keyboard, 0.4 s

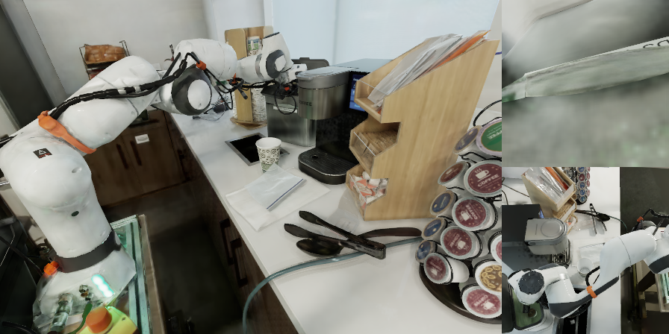R 177 352 1059, 32 94 15, -51 3 86, 7. Camera 762, -5 49 87, 100 10 0

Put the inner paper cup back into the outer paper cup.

> a9 r1 w8
